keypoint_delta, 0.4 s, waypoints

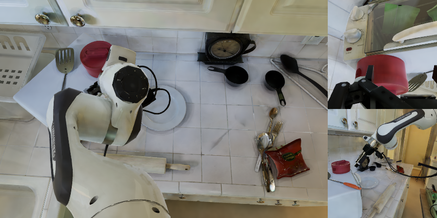R -192 630 385, -37 78 50, -80 0 -60, 87. Camera 887, 0 91 41, 100 1 0

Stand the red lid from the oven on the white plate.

R472465476556501494519500544
